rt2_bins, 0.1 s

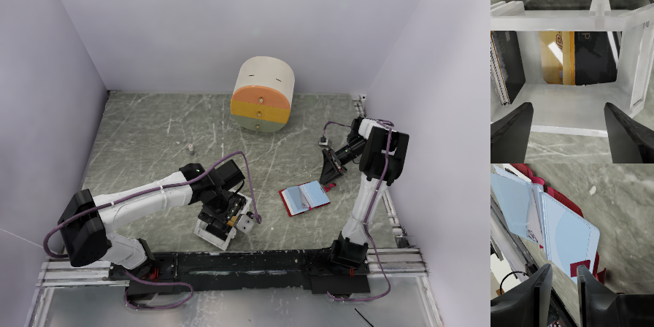R 289 -303 37, -27 74 -61, 21 -58 -79, 23. L 138 65 117, -6 -33 -94, -84 52 -13, 56. Camera -175 35 938, 51 -5 -86, -3 -100 4

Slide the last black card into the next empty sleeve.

0 128 128 128 128 128 128 189 127 128 124 128 129 128 88
